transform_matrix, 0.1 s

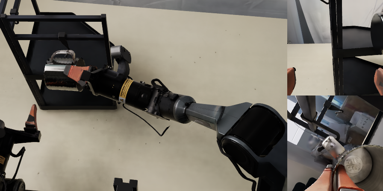R 263 166 264, 31 95 1, 45 -14 -88, 5. L 181 306 203, 99 3 -11, 2 -100 -7, 99. Camera -214 -48 944, 53 5 -85, 9 -100 0
right matrix: 0.838 0.448 0.311 0.263 -0.278 -0.139 0.951 0.166 0.469 -0.883 0.008 0.264; gripper: 0.005
left matrix: 0.112 0.024 0.993 0.181 -0.063 -0.998 0.031 0.306 0.992 -0.066 -0.111 0.203; gripper: 0.099

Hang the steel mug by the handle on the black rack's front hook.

right gripper: 0.000
left matrix: 0.112 0.024 0.993 0.181 -0.062 -0.998 0.031 0.306 0.992 -0.065 -0.110 0.203
